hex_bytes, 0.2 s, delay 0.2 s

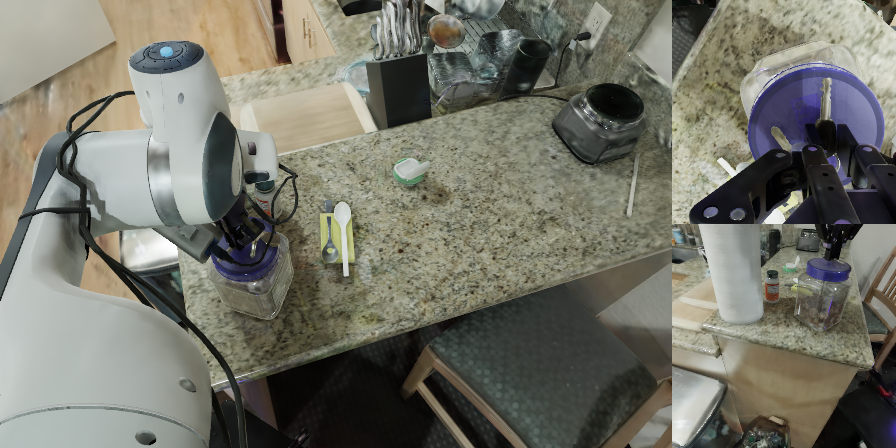R -158 605 358, 0 100 0, -81 1 59, 18. Camera 804, 0 84 54, 100 0 0

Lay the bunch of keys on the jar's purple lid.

803818849800800800FEC
